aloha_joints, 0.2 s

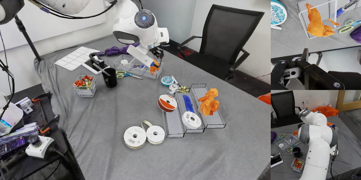R joints -35 43 23 -89 37 145 -62, 777 -132 197, 49 45 -75, -29 89 35, 88. Camera 275 -732 627, 39 63 -67, 82 -57 -6
[-0.615, 0.757, 0.410, -1.555, 0.651, 2.528, -1.073, 1.00]

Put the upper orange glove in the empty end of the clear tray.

done
